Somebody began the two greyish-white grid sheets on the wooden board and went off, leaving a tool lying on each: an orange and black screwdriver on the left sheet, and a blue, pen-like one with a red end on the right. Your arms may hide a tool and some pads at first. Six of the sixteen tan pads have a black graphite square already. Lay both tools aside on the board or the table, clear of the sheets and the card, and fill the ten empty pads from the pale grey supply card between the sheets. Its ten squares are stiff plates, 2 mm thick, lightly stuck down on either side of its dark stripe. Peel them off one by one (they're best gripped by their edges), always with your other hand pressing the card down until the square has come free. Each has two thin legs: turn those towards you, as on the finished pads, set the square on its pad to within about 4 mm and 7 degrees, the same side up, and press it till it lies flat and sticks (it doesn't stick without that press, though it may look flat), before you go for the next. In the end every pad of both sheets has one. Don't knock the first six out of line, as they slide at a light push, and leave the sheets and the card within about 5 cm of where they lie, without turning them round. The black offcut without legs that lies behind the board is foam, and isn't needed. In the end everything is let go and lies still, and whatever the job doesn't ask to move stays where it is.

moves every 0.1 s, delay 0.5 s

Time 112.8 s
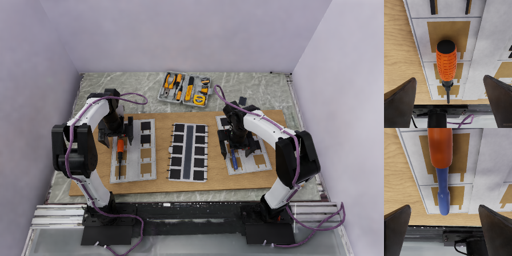C560 R552729350502600498599498510088 L428728363501600500599499514089

hold
hold
hold
hold
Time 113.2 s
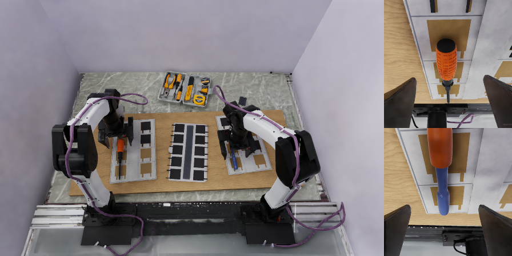C560 R552729349503600498599498511088 L428728362501600499599500514089

hold
R499504502502500501460 L499505501501500500465
R498507502502500501460 L498509502502500500465
R498510502503500502468 L498512503503500500475
